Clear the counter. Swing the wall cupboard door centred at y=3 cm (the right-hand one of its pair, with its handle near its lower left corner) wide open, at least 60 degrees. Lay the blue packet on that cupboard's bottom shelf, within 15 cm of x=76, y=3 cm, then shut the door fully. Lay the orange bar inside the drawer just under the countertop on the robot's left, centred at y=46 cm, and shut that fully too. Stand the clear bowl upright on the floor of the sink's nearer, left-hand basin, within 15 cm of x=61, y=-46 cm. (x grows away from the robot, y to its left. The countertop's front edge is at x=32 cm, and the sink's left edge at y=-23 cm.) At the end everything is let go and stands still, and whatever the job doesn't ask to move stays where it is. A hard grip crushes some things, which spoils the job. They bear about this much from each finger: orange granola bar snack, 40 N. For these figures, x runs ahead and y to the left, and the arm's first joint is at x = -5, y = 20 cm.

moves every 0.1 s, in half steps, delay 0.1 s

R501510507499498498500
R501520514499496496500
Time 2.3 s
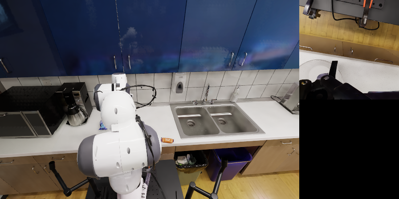C534 R460667419499599486404495473087e484582312

R503550536498488491500
R505576555496480485500
R508608575494472479500
R507628589491466476500
R506642597490464475500
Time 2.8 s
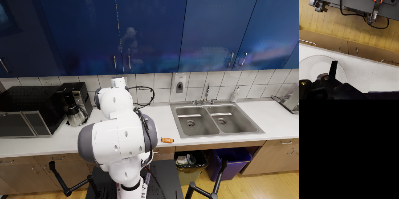C534 R461675424504599487406500467087e482578319

R504648602487462474500
R502646603489462476500
R501646607489462476500
R501636601491466479500
R500630597492470481500
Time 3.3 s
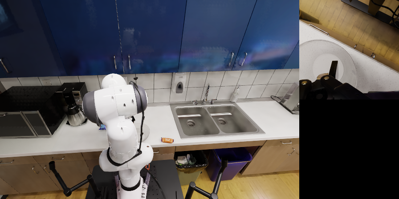C534 R463701438523596486417513446087e475571352

R502610586495478484500
R501592576496482485500
R500566561498488488500
R500546548499492493500
R499526537502496496500
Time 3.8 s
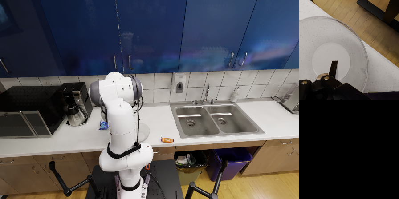C534 R463722450535593487429517432087e469576380

R500512528
R500504523
R502500519
R501500517
R501502514
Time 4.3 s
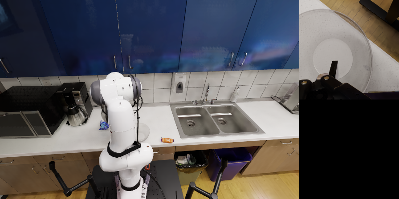C534 R463724453536592487430518431087e468578384

R500504510
R499504506
hold
hold
hold
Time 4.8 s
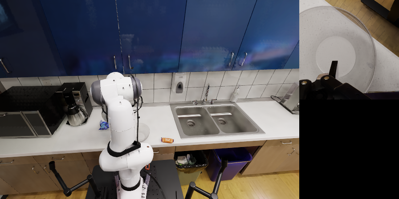C534 R463724455537592488430519431087e468578385

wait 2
R501528494
R500552490
R500562487
R502566486497500500481
R504558489497500500481
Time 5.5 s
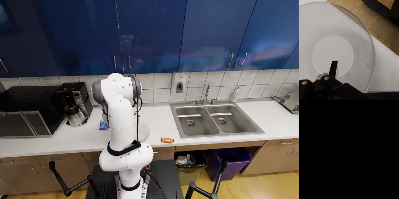C534 R462730454537592489430520431086e467580389

R503548495500502500484
R504538499500502500495
R505530503
R507522505
R507520505
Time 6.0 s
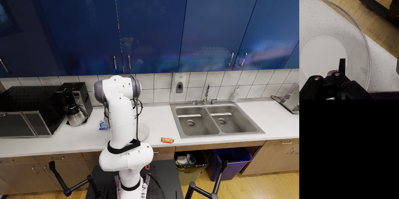C534 R462738452536592488430519431069e466583395

R507518505
R505520503
R505520503
R505516503
R505510503502500499460
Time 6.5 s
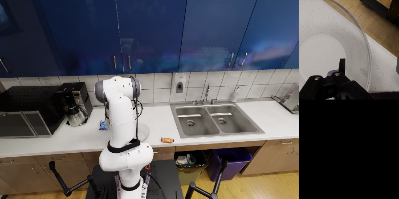C534 R462741453536592488429518432069e466585398

R505506503502500499460
R505502503502500499460
R505500503502500499460
R507500502500500497460
R504500502500500497464
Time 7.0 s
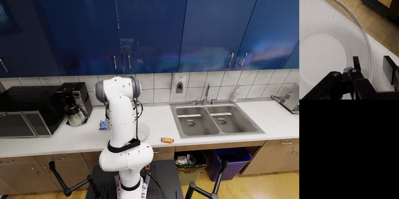C534 R463743453536592488429519432031e466586399

R500500500500498497474
R497500500500498500484
R499500498500500500494
hold
hold
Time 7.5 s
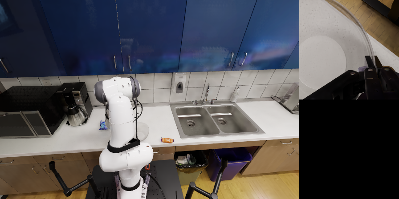C534 R463743453537592488430519431004e465586399

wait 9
R502484499
R502470499
R511430501
R523392500
R569384509
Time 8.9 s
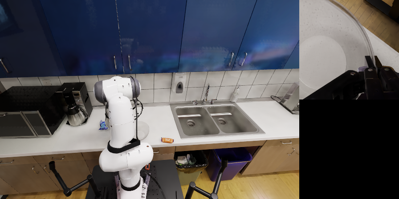C534 R463739455537592489429520432004e466585396

R610388520
R649424527494496499496
R669456532493496501496
R672482537493496501496
R668494548494494499496
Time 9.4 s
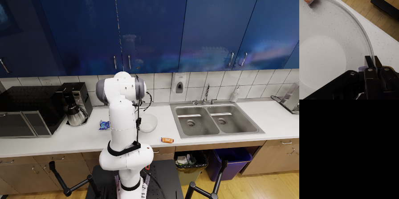C534 R481724462537592490429521433004e472579387

R665500560497490500496
R666506567497488500496
R668512571497488500496
R670514572496486498496
R672516572496484498496
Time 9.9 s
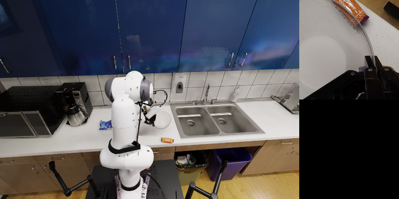C534 R516722472536593490429520432004e481581392

R672516572496484498496
R672518572497482500496
R673520570496480501496
R673522570496478501496
R673522570497478502496
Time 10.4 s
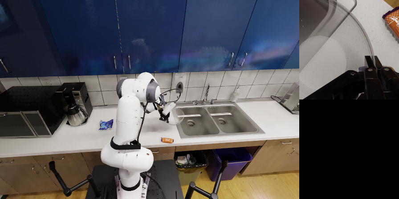C534 R548722482539592492435521427004e491589401

R673524570498478504496
R673526570498476504496
R673526570498474504496
R672528572498474504496
R667540572501474504496
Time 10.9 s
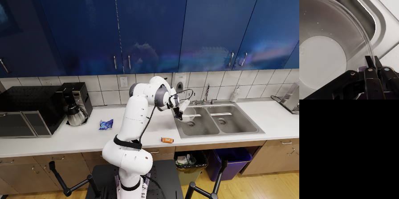C534 R581722491540591496446520419004e504601408

R663554570501476504496
R633590561499480506496
R605622552499484506496
R562646540499488506496
R533656532501492504496
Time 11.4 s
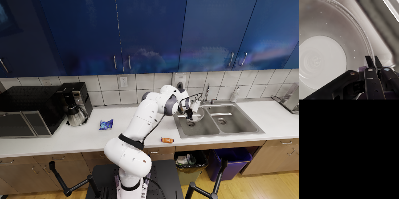C534 R606733499541591500455520413004e518619414

R515656529504494505496
R509652524504496505496
R512632521
R515614519
R518596519506500501496
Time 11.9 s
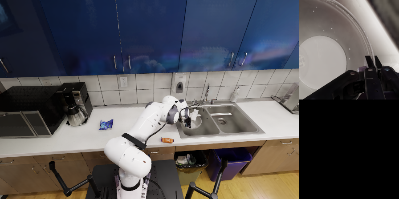C534 R606758500539592499458517411004e522639418

R520584515506502501496
R521566514507502499496
R522552511507502499496
R520532509506502501496
R519518508506504501496
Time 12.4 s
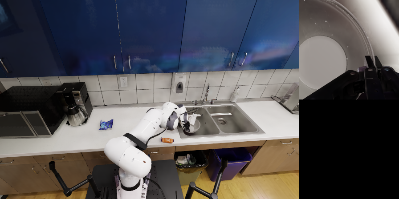C534 R606773501539592500459517411004e523653419

R518510506506504501496
R517508502
R514508499
R513510497
R513510497
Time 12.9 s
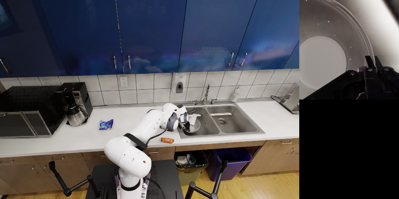C534 R606774503539592501458518411004e523655419

R507508499
R504504502
hold
R498498504
hold
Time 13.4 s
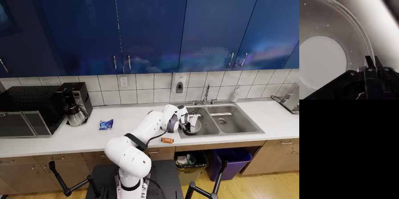C534 R608775502539592501457520412004e524657418

hold
R497500500
R496500498
R496500498
R496500498
R496500498
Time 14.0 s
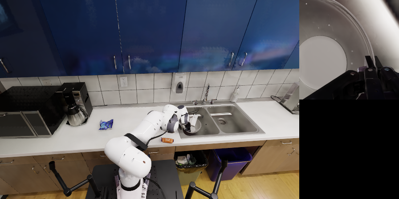C534 R608775502539592501457520412004e524657418

hold
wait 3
R498500497498500501535
R498500497498500501535
R499500498498500501533
R499500498498500501523
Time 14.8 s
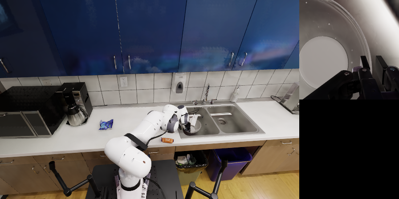C534 R608775503539592502457520412021e524657418

R500500497498500501514
R500500497500500500505
hold
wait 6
R497484500
R496470498
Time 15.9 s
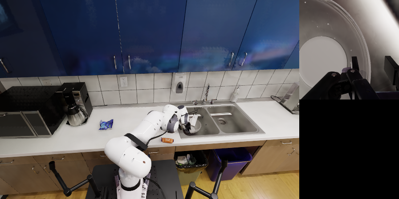C534 R608775502539592501457519412040e524657418

R492430496
R488394494
R471358490503502500500
R454336483504506502500
R422334475508512504500
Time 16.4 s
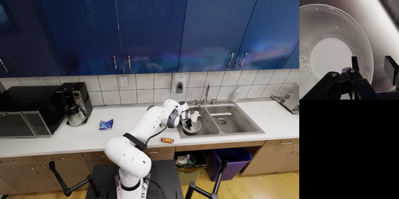C534 R608761503538592503457521412040e523643418

R394340469512520506500
R372352464518526506500
R361362460522530508500
R360368455525534509505
R363368453525536509505
